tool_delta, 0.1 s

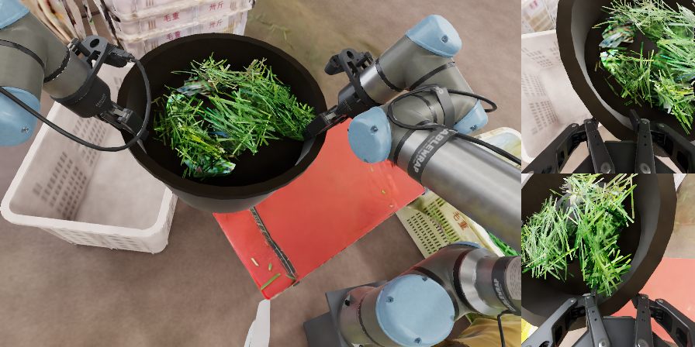R 196 585 455, -40 91 6, 73 27 62, 62. L -200 578 418, 36 92 14, 84 -26 -47, 62. Camera 857, 10 86 50, 99 -12 0

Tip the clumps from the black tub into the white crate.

R517494505500501500460 L502485495500500501460
